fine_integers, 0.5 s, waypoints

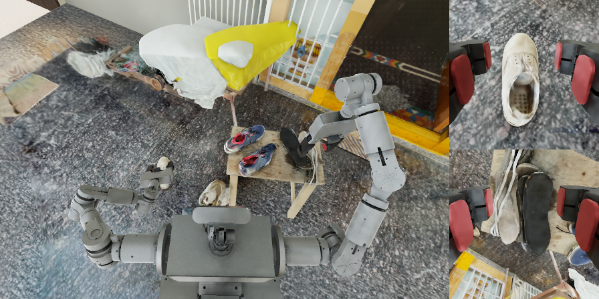R 442 -418 655, 11 2 -99, -23 97 0, 106. L 607 409 147, 71 12 -69, 17 -99 0, 106. Camera -144 1 1586, 53 -1 -85, 1 -100 2
44173,-41810,65506,-3538,30094,182,10584,60748,40897,14688,-28210,-2383,-12007,10600

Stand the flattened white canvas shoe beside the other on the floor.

44114,-41950,65318,-3501,30011,182,10563,60917,40507,16359,-28199,-2337,-11944,10600
